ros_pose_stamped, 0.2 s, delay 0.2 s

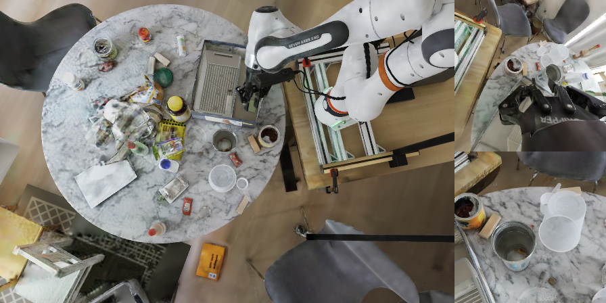R 346 -24 220, 19 59 -79, 92 18 35, 40. Camera 493 285 1356, -3 -14 -99, -98 19 0
pose: {position: {x: 0.3459, y: -0.0243, z: 0.2195}, orientation: {x: -0.561, y: -0.761, z: -0.309, w: 0.106}}
gripper: {position: 0.0397}

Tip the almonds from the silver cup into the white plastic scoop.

pose: {position: {x: 0.3543, y: -0.0018, z: 0.1943}, orientation: {x: -0.698, y: -0.624, z: -0.334, w: 0.113}}
gripper: {position: 0.0395}
